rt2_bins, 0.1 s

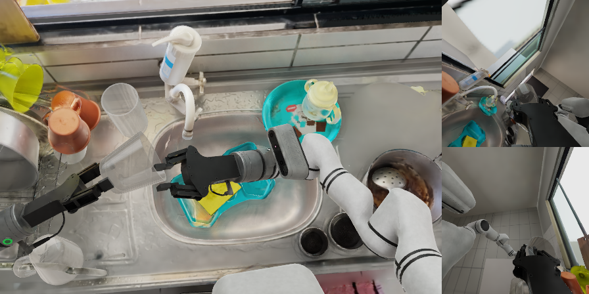R 279 135 331, -18 86 48, 98 20 2, 28. L 290 228 326, 36 -92 15, -69 -16 70, 60. Camera 107 58 928, 34 -3 -94, -8 -100 0

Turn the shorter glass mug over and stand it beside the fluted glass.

0 127 130 129 127 128 130 140 128 128 128 128 128 128 73
